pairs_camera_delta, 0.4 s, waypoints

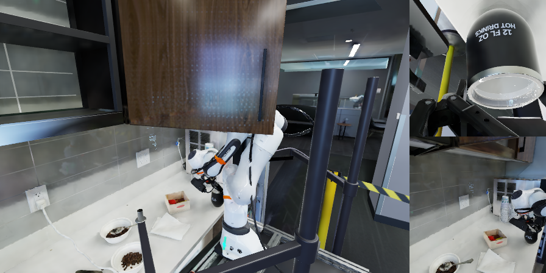R 91 355 1276, 48 73 48, -51 -22 83, 80. Camera 771, 0 -97 -25

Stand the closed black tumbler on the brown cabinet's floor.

position x=+1 y=-6 z=-2 rotation rx=+0.0 ry=-0.4 rz=-0.1 grip=-40
